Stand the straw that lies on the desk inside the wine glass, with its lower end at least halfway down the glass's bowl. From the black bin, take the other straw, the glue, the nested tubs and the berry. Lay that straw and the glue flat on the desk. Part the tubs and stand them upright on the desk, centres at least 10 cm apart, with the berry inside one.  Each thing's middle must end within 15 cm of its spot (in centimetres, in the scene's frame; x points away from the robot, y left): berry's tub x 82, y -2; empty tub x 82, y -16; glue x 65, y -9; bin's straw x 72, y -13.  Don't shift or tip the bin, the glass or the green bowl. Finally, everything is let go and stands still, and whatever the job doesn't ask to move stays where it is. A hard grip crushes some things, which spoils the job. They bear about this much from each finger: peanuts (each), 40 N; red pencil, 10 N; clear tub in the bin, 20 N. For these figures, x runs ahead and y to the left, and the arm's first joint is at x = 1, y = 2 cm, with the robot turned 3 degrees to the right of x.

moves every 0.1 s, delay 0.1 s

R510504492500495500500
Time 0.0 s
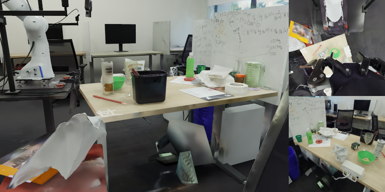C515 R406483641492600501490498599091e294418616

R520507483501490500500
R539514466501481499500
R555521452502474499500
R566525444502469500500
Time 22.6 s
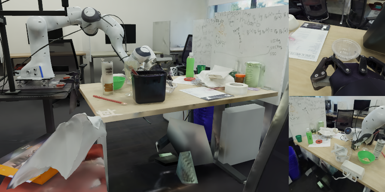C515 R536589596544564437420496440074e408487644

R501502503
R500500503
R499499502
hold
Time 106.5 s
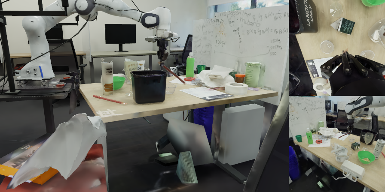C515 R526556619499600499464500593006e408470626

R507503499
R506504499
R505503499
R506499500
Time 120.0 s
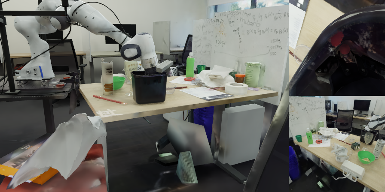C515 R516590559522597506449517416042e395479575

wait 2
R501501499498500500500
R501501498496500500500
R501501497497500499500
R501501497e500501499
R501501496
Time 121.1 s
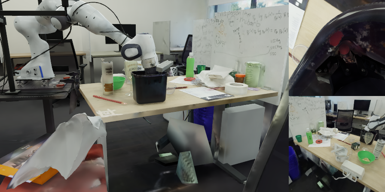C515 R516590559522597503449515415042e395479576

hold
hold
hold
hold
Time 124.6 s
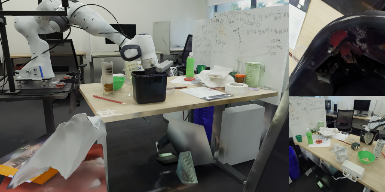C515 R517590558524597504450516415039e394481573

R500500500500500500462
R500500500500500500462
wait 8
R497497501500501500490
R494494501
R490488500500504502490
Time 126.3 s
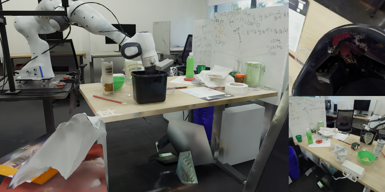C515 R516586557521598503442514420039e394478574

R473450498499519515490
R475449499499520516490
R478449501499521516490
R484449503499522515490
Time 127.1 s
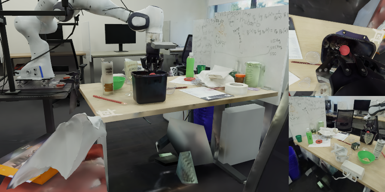C515 R507556557492600498414492450039e396467583

R509445545499505499490
R513467565498502496490
R513485578498501495490
R511499585498501494490
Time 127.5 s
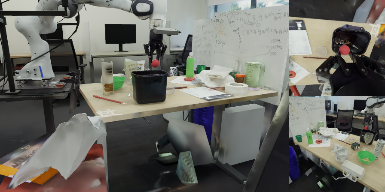C515 R513542573494600497412494453039e398462590

R510506585498501493490
R508507583497500492490
R507506580497500491490e495472527
R507504578496500491490e497475529
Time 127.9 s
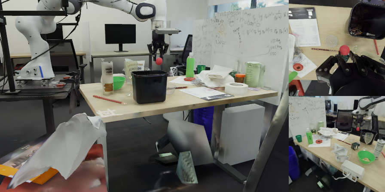C515 R519545602502600498411501454039e399458598

R507503577495501491490
R507503576495501492490
R509503574495501491490
R511508572495501490490
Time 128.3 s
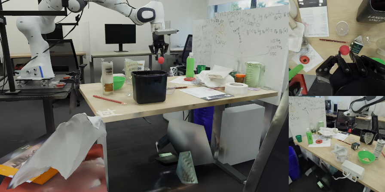C515 R523547630510599496411507454039e401456608

R512512571495501490490
R512524566496501492490
R513534562497501493490
R514547552498501495490
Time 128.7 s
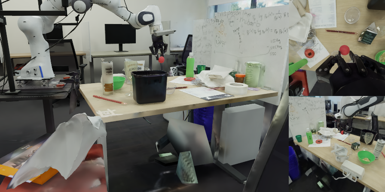C515 R525551654517598492412511454039e404459619

R516555544499500496490
R516556534500500497490
R516553528
R516541520500501497490
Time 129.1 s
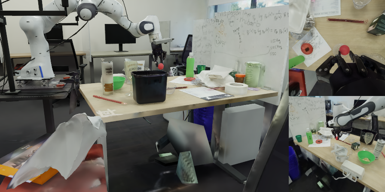C515 R525567668517598491412511454039e407469628

R515530514500501497490
R512515507500501496490
R509506501500500496490
R508500497500500497490
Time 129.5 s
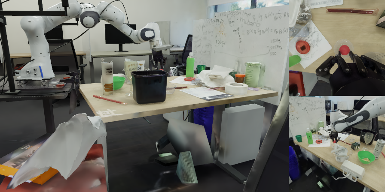C515 R526575672517598491412511454039e409477632

R507498495
R506499496
R505500496
R504501496
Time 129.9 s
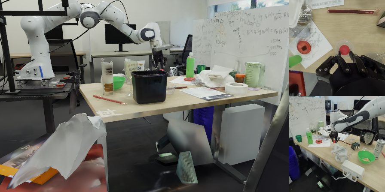C515 R527575672518598491412512455039e409477632

R504501497
R503501498
hold
hold
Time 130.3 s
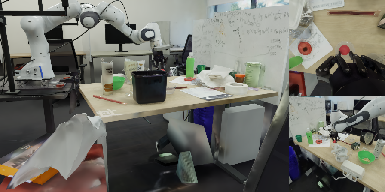C515 R528575671520598491412513455039e409477632

hold
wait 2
R499506501
R498513501
R498518501
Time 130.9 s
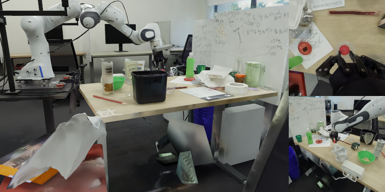C515 R528576671520598491412514454039e409478632

R498519500
R498516500
R500510500
R500507500
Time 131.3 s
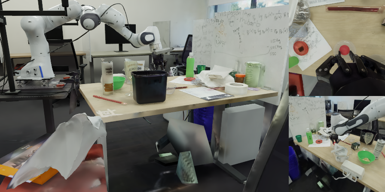C515 R527582671519598491412513454039e409480632

R501506500
R501507500
R501508500
R501508500
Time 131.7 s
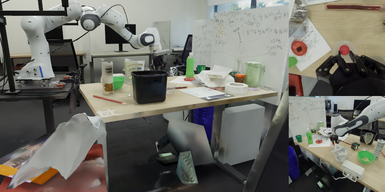C515 R527584671519598491413513453039e410481632

R501505501
R502502501
R502500500
R503499500
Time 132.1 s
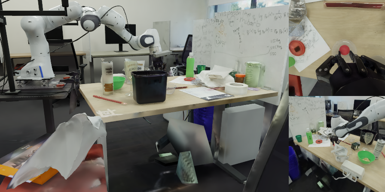C515 R527585671519598491413513453039e410482632

R503499500
R503499500
R502499500
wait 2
R500501500499500500514
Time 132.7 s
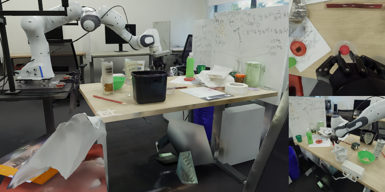C515 R527585671520598491412514454039e410483632

R500500500499500500506
R500500500500500500506
hold
hold
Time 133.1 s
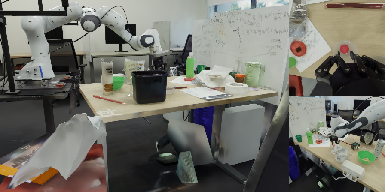C515 R528585671520598491412514454045e410483632

hold
hold
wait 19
R497490501
R495481502
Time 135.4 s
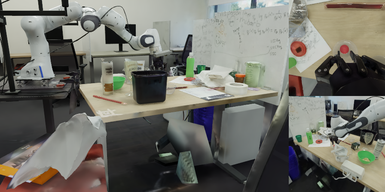C515 R528585671520598491412514454045e410482632

R491462500500500500480
R487445497499500500480
R482432483503522505483
R477426470507543510493
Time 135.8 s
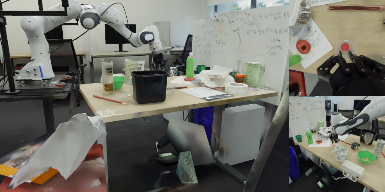C515 R527574672520598493411515458024e409476630

R475428456510559513500
R476433448512565513500
R476446435510564510500
R476457424507562506500
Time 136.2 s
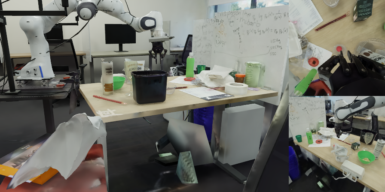C515 R522554658504600498402504519024e406464624

R474471414503557504500
R469481408501553503500
R467485406499551502500
R467487407498550501500e469454478
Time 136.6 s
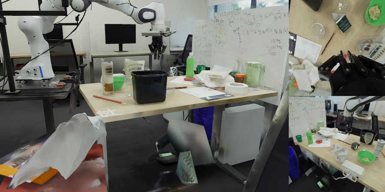C515 R517547631499600502427498568024e401454613

R467486407498549500500e470458483
R468485408498549500500
R469484408498549499500
R470484408498549499500
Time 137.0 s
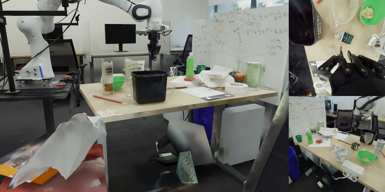C515 R510544602498600501468498595024e395446605

R471488409498550499500
R473492410499551499500
R477502422499547506500
R481511433500543513500
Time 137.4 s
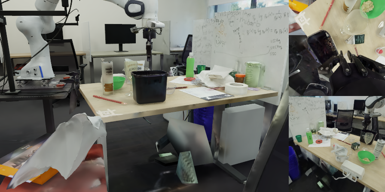C515 R502543573497600501518500598024e392445599

R488518449501537517500
R499523459501532517500
R507524469501525513500
R510522475500520510500
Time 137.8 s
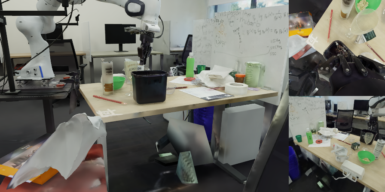C515 R495547559481598506549504587024e396455594

R512514484499513506500
R512506491499507502500
R511499496498504500500
R509495499498503500500
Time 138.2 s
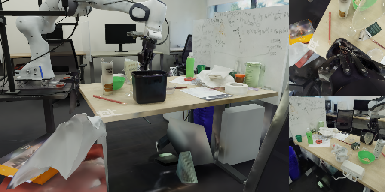C515 R496552556477597509556506583024e401468592

R506494499498503500500
R504495498498502500500
R504497497
R503498497
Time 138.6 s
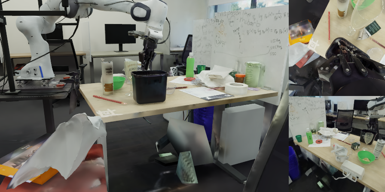C515 R497551556477597508557507582024e402470592

R502498498
R501499499
hold
hold
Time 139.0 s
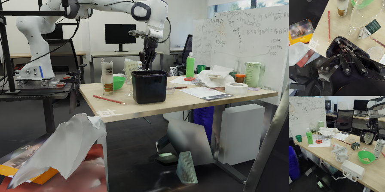C515 R498551555477597508558507581024e403472593

hold
R500508499499499501500
R500516498498498502500
R499530498497497503500
R498541497497497504500
R498537496497497503500
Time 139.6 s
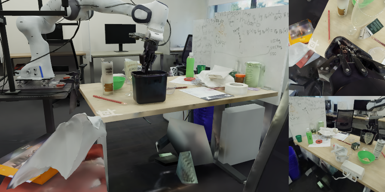C515 R497557556474596507557509582024e404475593

R499539494497498502500
R500540492497499501500
R502529491496499499500
R502531491496499499500e501512499
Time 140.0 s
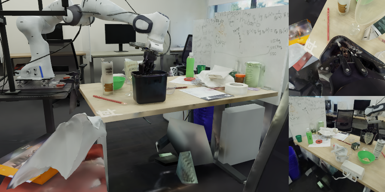C515 R495569557471595507556511582024e405482593

R500533492497499499500
R498535493
R497538493
R495534493499498500500
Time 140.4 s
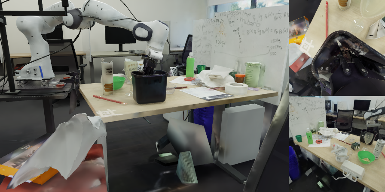C515 R495578556471596507556511582024e405486593

R494529493499497501500e500515498
R495524493500496501500
R497521492500495500500
R499515492500495499500
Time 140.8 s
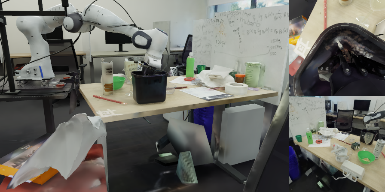C515 R493587556469595507556512582024e405491592

R497512493500495500500
R497509493500495501500
R498506493500495500500
R495505494501496501500e499506499
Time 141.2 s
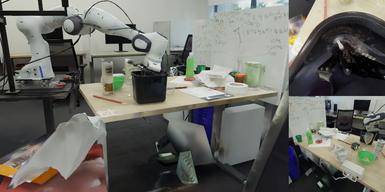C515 R492590556468594508555512583024e405494592

R493503496501496502500
R493501497501496502500
R494500500502497502500
R494500501502497502500
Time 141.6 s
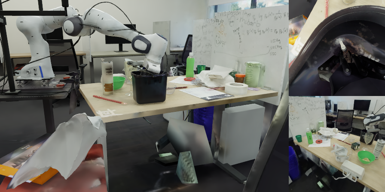C515 R490591556466594508554513583024e405495592

R494500501502497502500e500498499
R495501501502497501500
R496501500502497501500
R497501500502497500500
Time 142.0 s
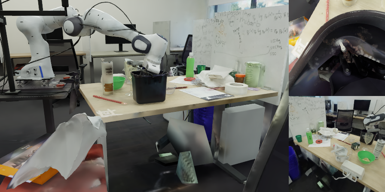C515 R489591556464593508554513583024e405495592

R497501500502497500500
R498501499501497500500
R498501499501497500500
R498501499
